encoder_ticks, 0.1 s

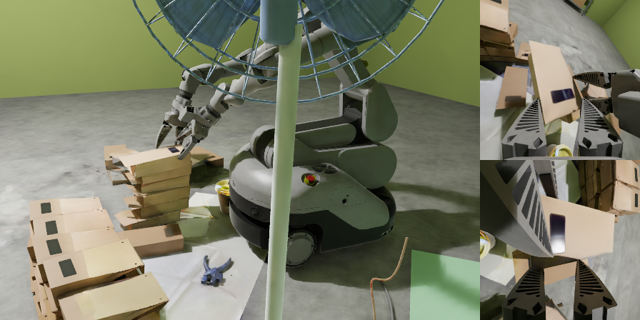R joints -38 -60 -28 -109 -31 -24 63, 541 -336 351, 40 3 -92, 91 9 40, 82. L joints -22 12 113 -96 -133 -18 40, 501 -242 381, 47 -50 -73, -19 -86 47, 101. Camera 862 1410 936, -33 -88 -34, -93 36 0
1620,1363,1724,811,1697,1773,2769,82,1795,2184,3331,961,534,1845,2505,101

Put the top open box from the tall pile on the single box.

1649,1370,1691,808,1699,1756,2768,82,1789,2204,3334,951,536,1850,2497,100
